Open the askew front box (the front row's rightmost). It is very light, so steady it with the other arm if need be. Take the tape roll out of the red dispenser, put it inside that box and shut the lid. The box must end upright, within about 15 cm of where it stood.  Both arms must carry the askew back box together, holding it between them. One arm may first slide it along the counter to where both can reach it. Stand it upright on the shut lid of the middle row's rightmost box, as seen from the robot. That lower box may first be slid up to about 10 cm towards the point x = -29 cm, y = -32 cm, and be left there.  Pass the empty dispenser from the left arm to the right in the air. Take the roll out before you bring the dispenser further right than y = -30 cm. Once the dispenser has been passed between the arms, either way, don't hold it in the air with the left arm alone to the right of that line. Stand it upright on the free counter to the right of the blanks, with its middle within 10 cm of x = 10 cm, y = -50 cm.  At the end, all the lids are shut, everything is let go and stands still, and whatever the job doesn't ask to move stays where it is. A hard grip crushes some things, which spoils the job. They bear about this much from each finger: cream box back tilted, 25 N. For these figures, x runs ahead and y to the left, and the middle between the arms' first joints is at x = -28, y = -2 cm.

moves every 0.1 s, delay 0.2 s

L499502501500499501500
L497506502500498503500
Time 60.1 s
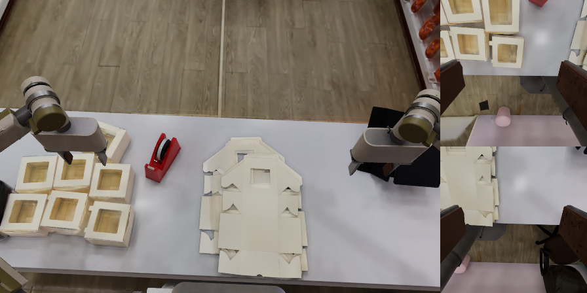C562 R602715346499600497600501499084 L417716352501600499600499497084

L495512505499495506500
L493518507499492509500
L492524509499490511500
L491530510500488513500
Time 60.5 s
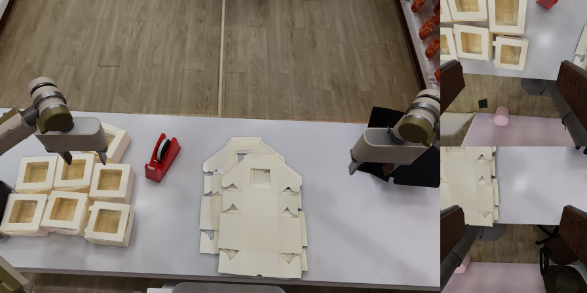C562 R602715346499600498600501499084 L415720354495600498600505504084

L491534511501486514500
L492537511502486515500
L494540511504485517500
L498542510506485517500
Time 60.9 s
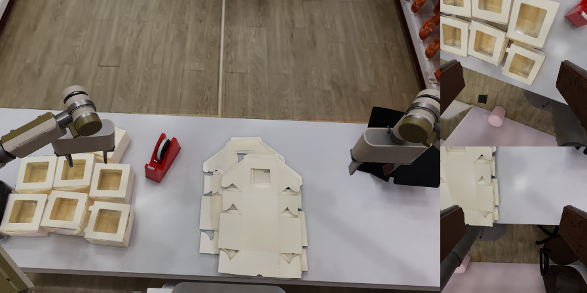C562 R602715346499600498600501499084 L411733359477597497594523525084

L501543507508485517500
L505543505510486517500
L510543502512487515500
L514543498514487513500
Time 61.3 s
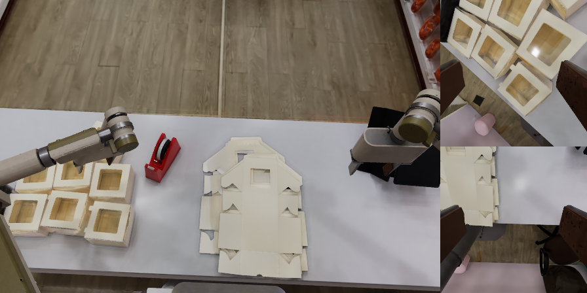C562 R602715346499600498600501499084 L409751364454589499576540551084

L518542495515488512500
L522540491517489511500
L525538487518490508500
L528535484518491506500
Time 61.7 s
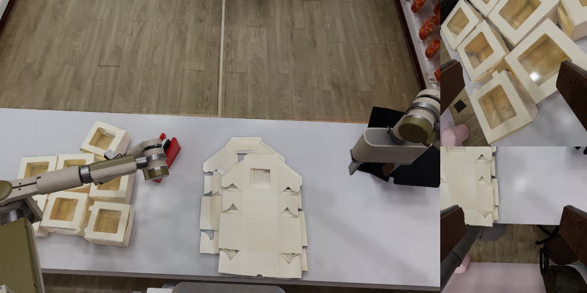C562 R602715346499600498600501499084 L414768363437577507555537575084

L529531481517491504500
L530527479517492502500
L529523478517493502500
L528519477515493501500
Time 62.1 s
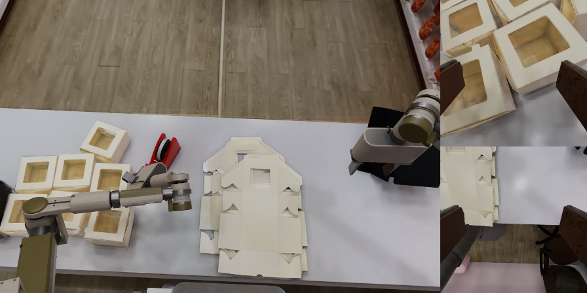C562 R602715346499600498600501499084 L424783357430569517539517591084

L525515478513494499500
L522511481512495498500
L518508484509496499500
L513504488506497499500
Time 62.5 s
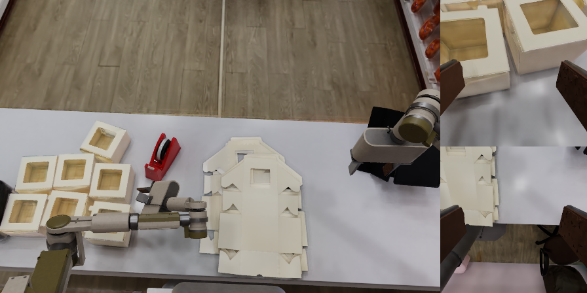C562 R602715346499600498600501499084 L434791347427564525529495596084

L508501493504499499500
L504499498
L502499499
L501498500
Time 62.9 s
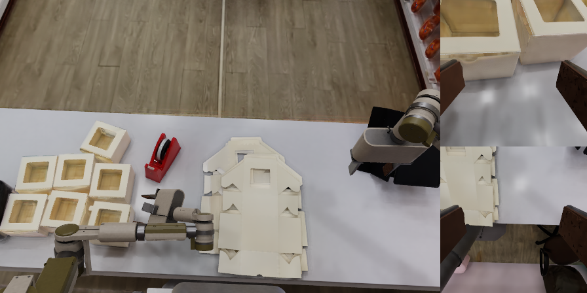C562 R602715346499600498600501499084 L438793343427563527525487596084

L501497501
L501497501
L501498500
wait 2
L498505501
L496511502
L495513502
L495513503
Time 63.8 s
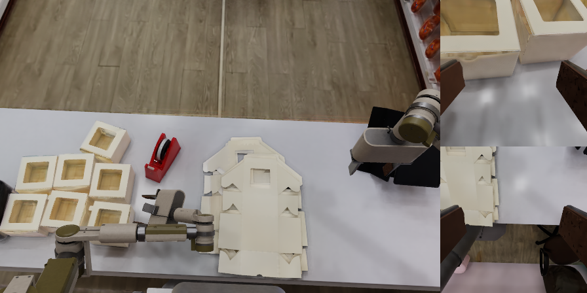C562 R602715346499600498600501499084 L438794343427563528525486596084

L497508502
L494506500
L491507500
L489505500
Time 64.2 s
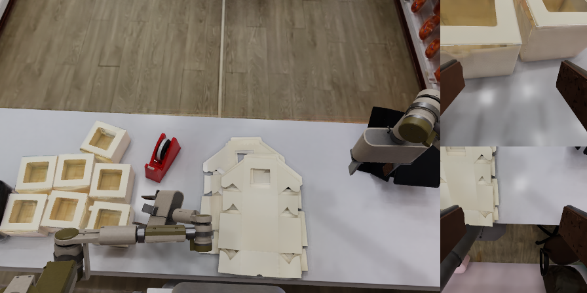C562 R602715346499600498600501499084 L437798344427563528525487596084

L489503500
L490501501
L491500501
L493500500
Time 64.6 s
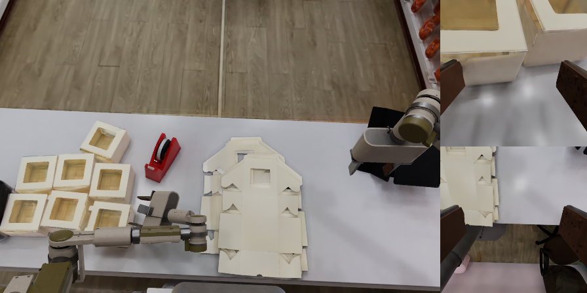C562 R602715346499600498600501499084 L432800345427563528525487596084

L494500500
L496500500
hold
L500497500
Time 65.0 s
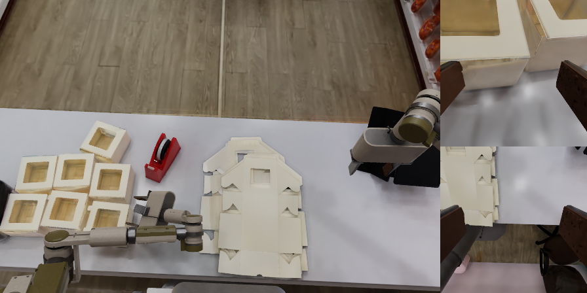C562 R602715346499600498600501499084 L430800345427563527525487596084

L500494500
L499491500
L498489501
L497487501
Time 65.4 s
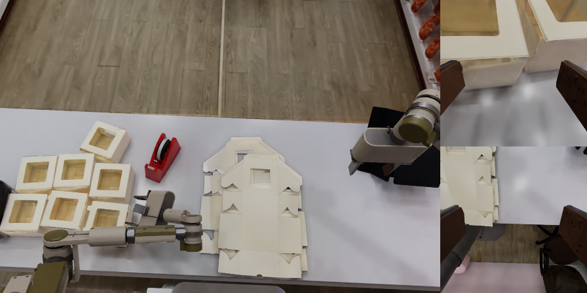C562 R602715346499600498600501499084 L430799345428563528525487596084

L497486501
L496486501
L495486501
L495495500
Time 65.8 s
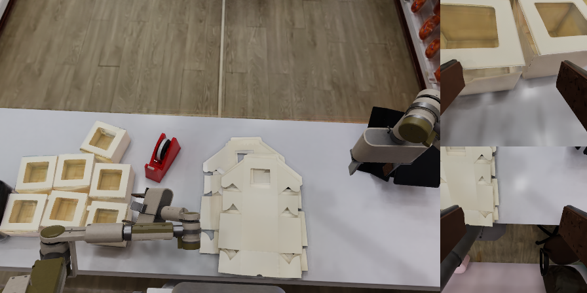C562 R602715346499600498600501499084 L429793345428563528525487596084

L496504500
L494507500
L493508501
L493496501
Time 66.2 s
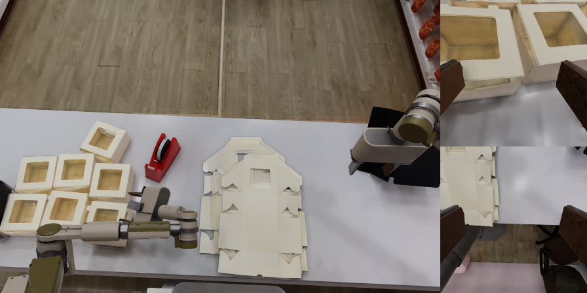C562 R602715346499600498600501499084 L427792345428563528525487596084

L495483500
L494479501
L493480501
L491480501
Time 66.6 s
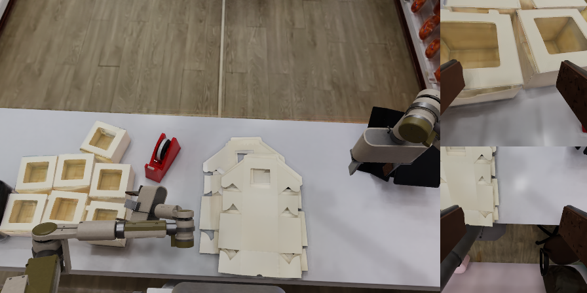C562 R602715346499600498600501499084 L424789345428563528525487596084

L489480501
L486482501
L485483501
L484484501
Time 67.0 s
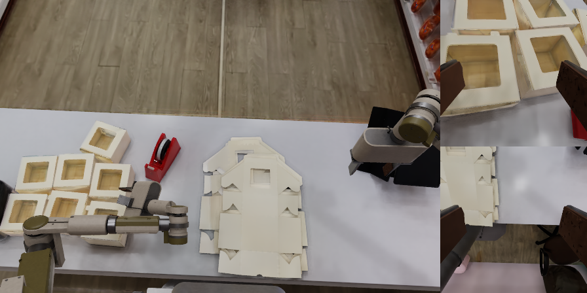C562 R602715346499600498600501499084 L420781346428563528525487596084

L482485502
L484488501
L486491501
L487493501
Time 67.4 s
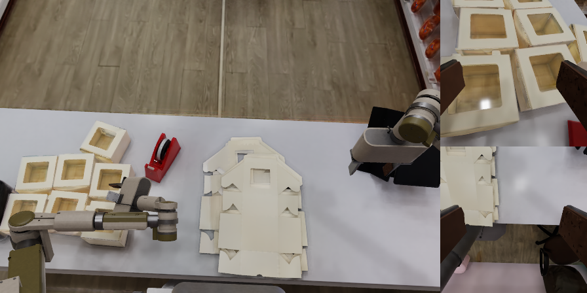C562 R602715346499600498600501499084 L414775346428563528525487596084

L490495501
L501494500
L509492499
L513488504500503500493
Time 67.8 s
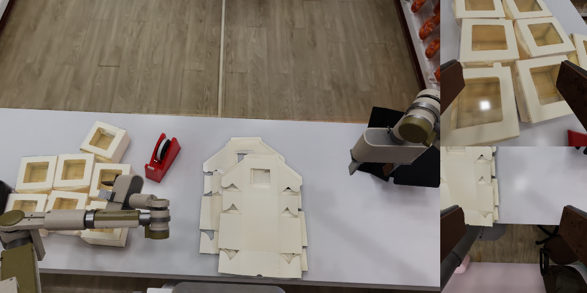C562 R602715346499600498600501499084 L409772347427563528525487596084

L514486508499506500493
L518481512499509501483
L522476515500511501485
L520479514500510500487
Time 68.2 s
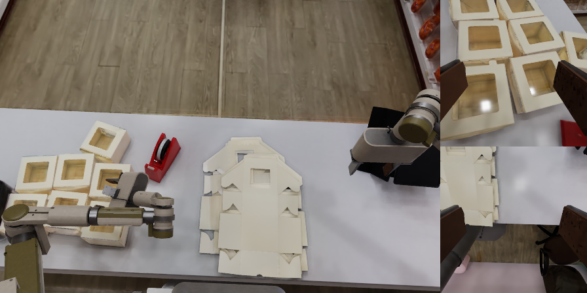C562 R602715346499600498600501499084 L415767349429563531530488594074

L515484511500508500490
L508492506500504500495
L502497501
hold
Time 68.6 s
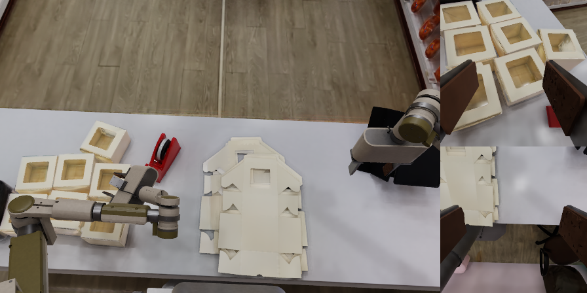C562 R602715346499600498600501499084 L421759353433563539542489590058

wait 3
L504508500499498500500
L512529499498494500500
L521551494496490500500
L527566487495488500500
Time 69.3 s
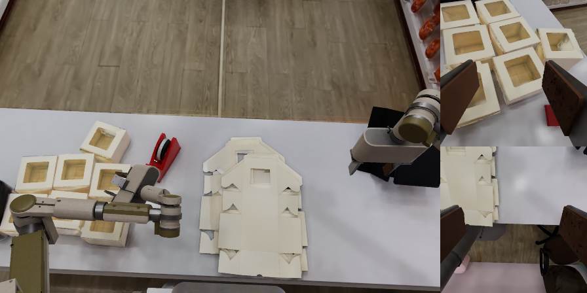C562 R602715346499600498600501499084 L423761354432563538540489591057

L528568480495488501500
L525558477495490501500
L517537482496494501500
L507514492498497501500
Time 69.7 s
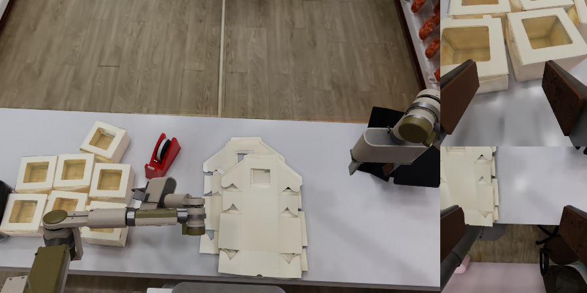C562 R602715346499600498600501499084 L433787347426564521524496597057

L502503498
hold
hold
hold
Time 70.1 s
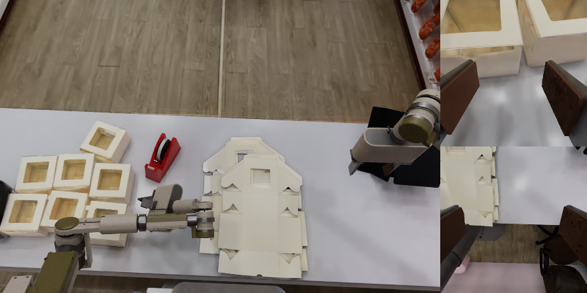C562 R602715346499600498600501499084 L436794344425564517520498598057

L498503501500500500527
L496506501500500500527
L495507500500500500509
L496507500
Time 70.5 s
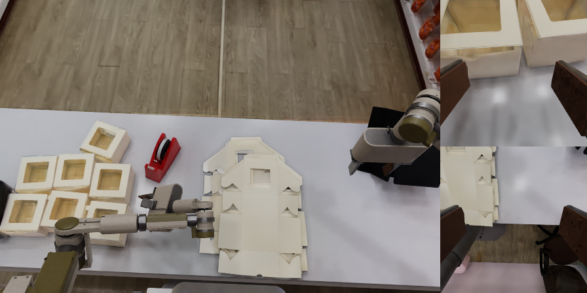C562 R602715346499600498600501499084 L436794344425564517520498598079

L496506500
L496505500
L497505500
L498504500
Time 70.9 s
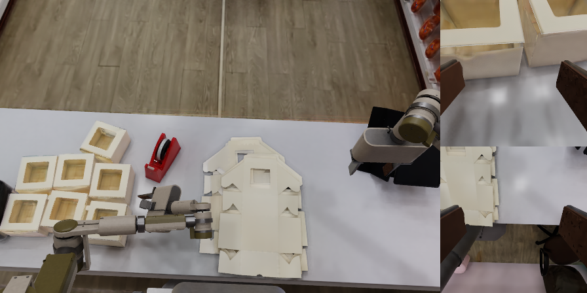C562 R602715346499600498600501499084 L434797344425564517520498598084

L498503500
L497503500
L497503500
L498503500
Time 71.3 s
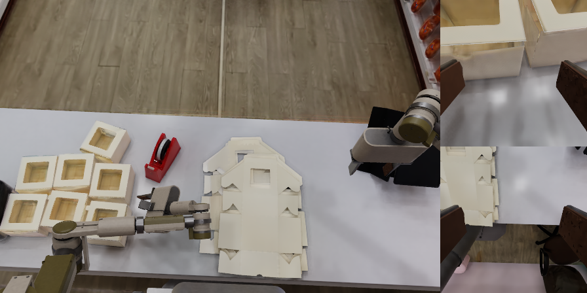C562 R602715346499600498600501499084 L433799344425564517520498598084

L498502500
L498502500
L498502500
L499502500
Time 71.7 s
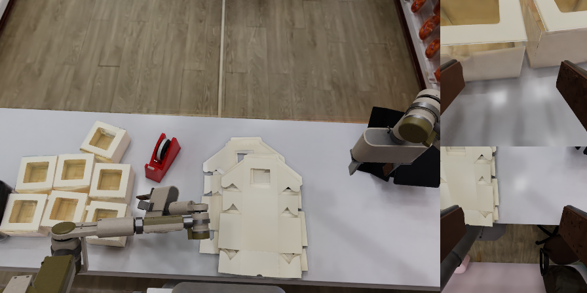C562 R602715346499600498600501499084 L432800345425564517520498598084

L499502500
L499502499
L498501499
L498501500
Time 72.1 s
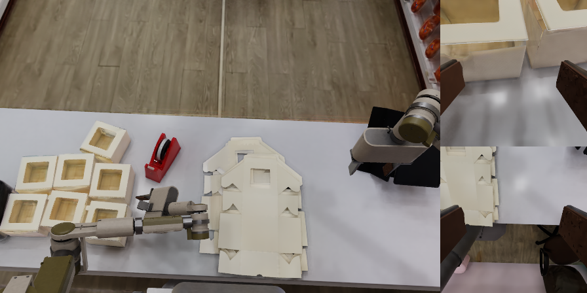C562 R602715346499600498600501499084 L432800345425564517520498598084

L498501501
L498501500
L497501500
L497501500
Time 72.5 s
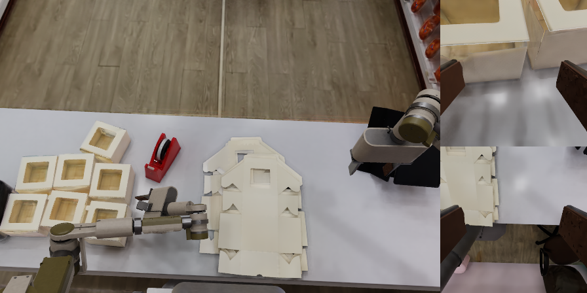C562 R602715346499600498600501499084 L431801345425564517520498598084

L498501500
hold
hold
hold
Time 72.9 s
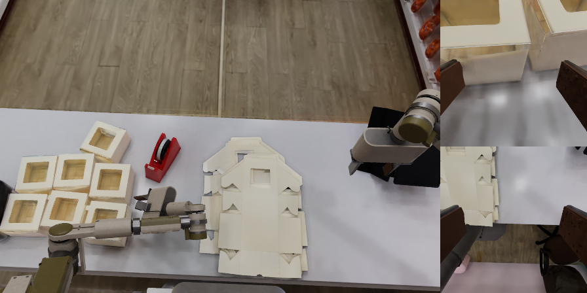C562 R602715346499600498600501499084 L430801345425564517520498598084

hold
L497500500
L494500500
L494499501
L496499500
L496498500
L496497500
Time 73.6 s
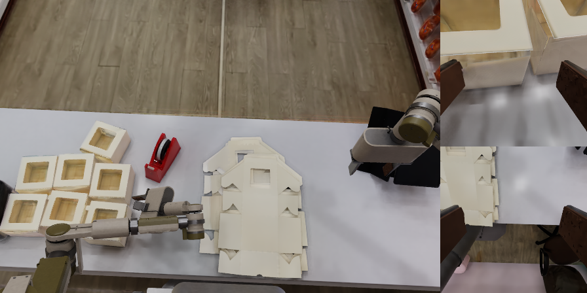C562 R602715346499600498600501499084 L428801345425564517520498598084

L497496501
L497496501
L498494500
L498493500
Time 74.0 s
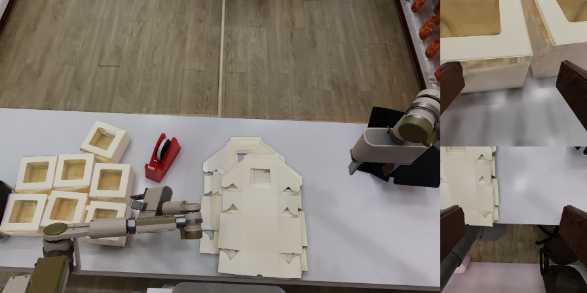C562 R602715346499600498600501499084 L427800345425564517520498598084

L497490500
L496488500
L496486501
L495486501
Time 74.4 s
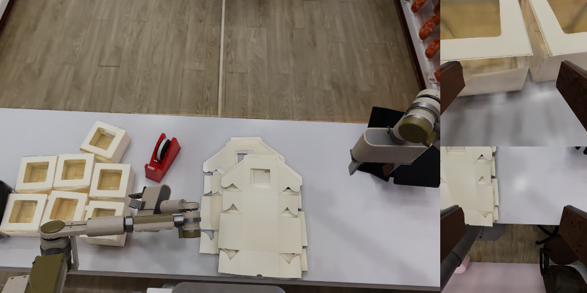C562 R602715346499600498600501499084 L426797345425564517521498598084

L497492501
L499498500
hold
hold
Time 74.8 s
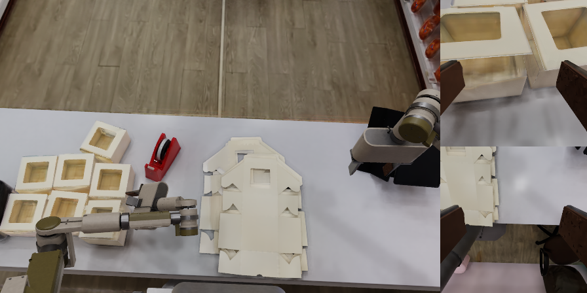C562 R602715346499600498600501499084 L424792345425564517521498598084

L498501501505500499500
L496502501509501499500
L493505500505501499500
L492508499
L492495500
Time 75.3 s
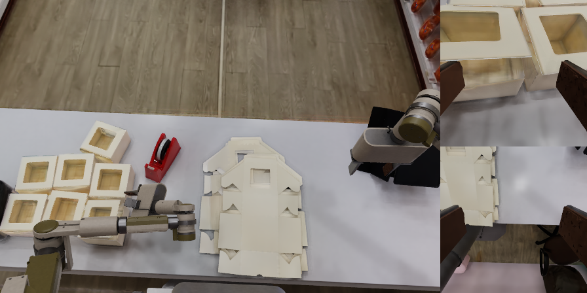C562 R602715346499600498600501499084 L423793346426563522521491597084

L494483500
L493479501
L493480501
L491480501
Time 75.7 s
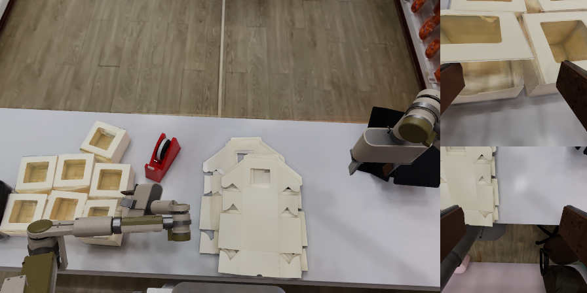C562 R602715346499600498600501499084 L420790346427564522521490597084

L489481501
L487482501
L485483501
L483484501
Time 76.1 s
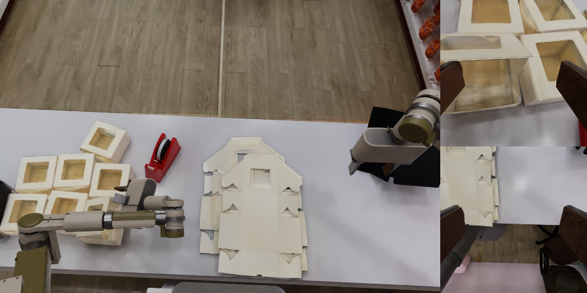C562 R602715346499600498600501499084 L416782346427564523521490597084

L482485501
L484488502
L486491502
L487493501
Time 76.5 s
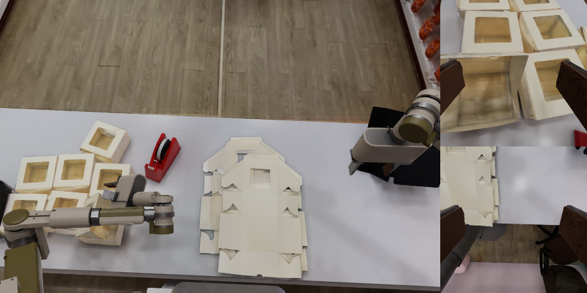C562 R602715346499600498600501499084 L410775347427564523521490597084

L491495500
L501494499
L509492499
L510487504500503500493
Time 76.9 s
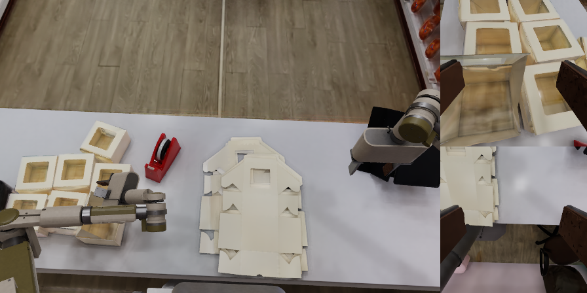C562 R602715346499600498600501499084 L405772347426564522521490597084

L509483509500506500493
L510475513500509501483
L512468516499512501485
L510472514500510500487
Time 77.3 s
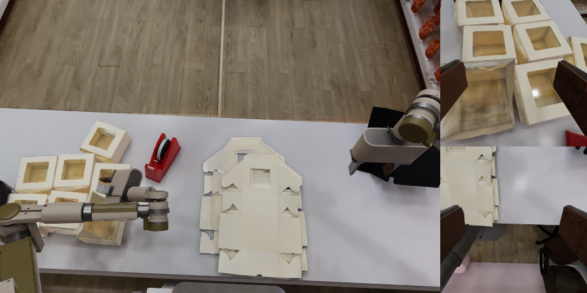C562 R602715346499600498600501499084 L409766349427564526527491596074

L507478511500508500490
L504489505500504500495
L501497502
hold
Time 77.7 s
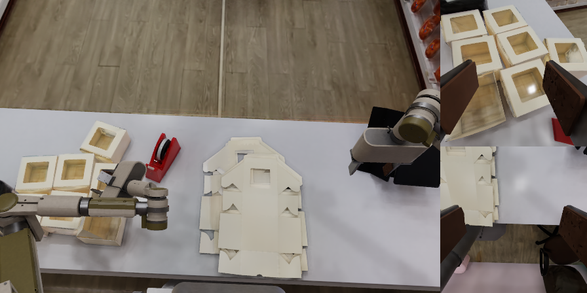C562 R602715346499600498600501499084 L413756354431563535539492592058

hold
L501501501499501500500
L503506503498503499500
L505513507497505497500
L507519511495508496500
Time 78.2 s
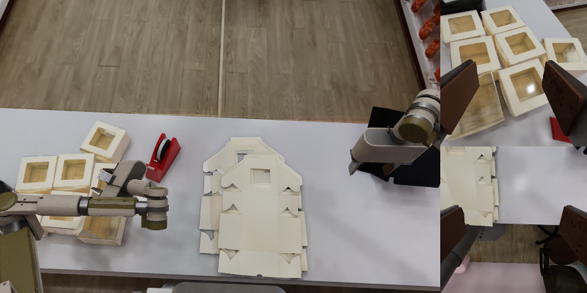C562 R602715346499600498600501499084 L414756355432564536541492591057

L509523515493511495500
L511526518493513494500
L512527521493515493500
L514528523493517493500
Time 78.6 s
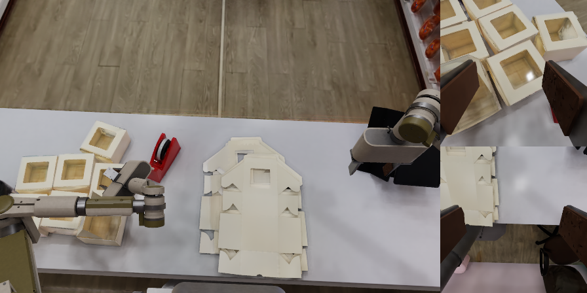C562 R602715346499600498600501499084 L418765360442571539553496585057

L515528525494519494500
L517527526495522495500
L517524527497523495500
L517521528499524495500
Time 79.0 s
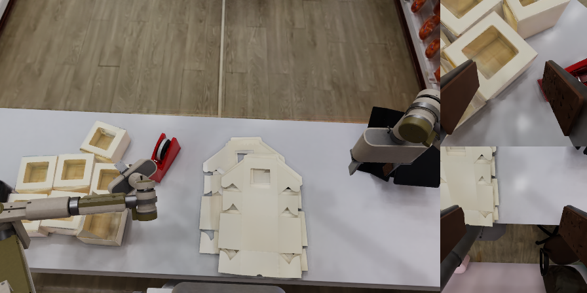C562 R602715346499600498600501499084 L426777370462581545575498567057

L517518528500526497500
L516514526502526498500
L515511524503526499500
L513508523505525500500
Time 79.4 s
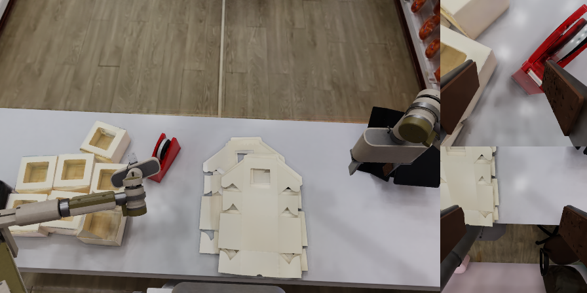C562 R602715346499600498600501499084 L436785382487583554594493533057

L512505520506524500500
L510503517507523501500
L508500514508522502500
L507499511508520503500
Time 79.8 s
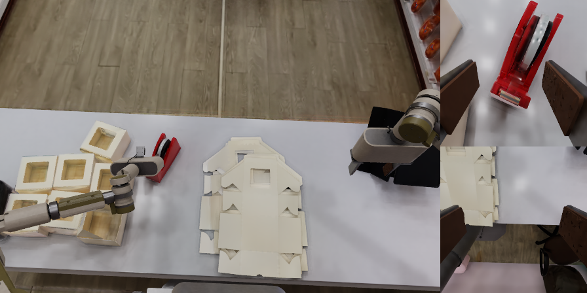C562 R602715346499600498600501499084 L443788391510578561599491495057

L506498509507517503500
L505498506506514502500
L503498504506511502500
L501498503504508502500
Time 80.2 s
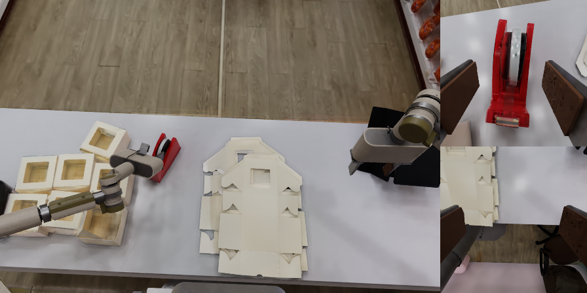C562 R602715346499600498600501499084 L447787395526572564594496466057

L501499501502505501500
hold
hold
hold
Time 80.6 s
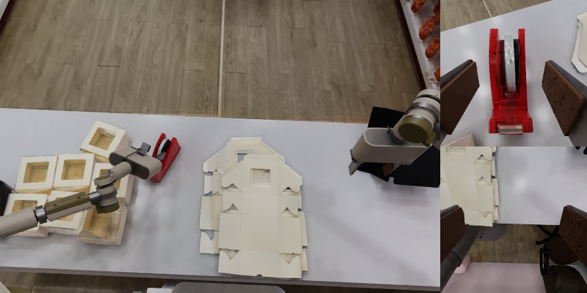C562 R602715346499600498600501499084 L448786396532569565590499456057

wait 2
L501502504500499500500
L502505508500498500500
L504506509500497500500
L505507508
